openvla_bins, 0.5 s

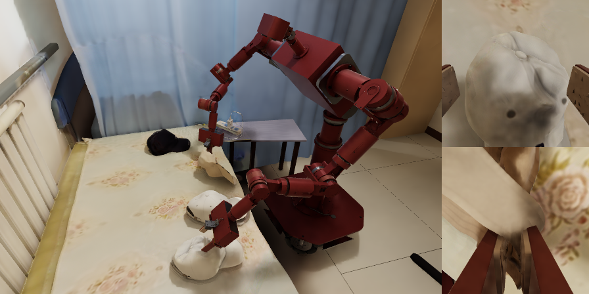R -70 40 1562, -12 94 33, -87 -26 42, 6. L -58 336 969, -67 66 34, -14 -56 82, 74. Camera 988, 0 -83 -56

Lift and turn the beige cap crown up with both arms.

126 126 131 128 119 123 0 128 128 128 128 128 128 255
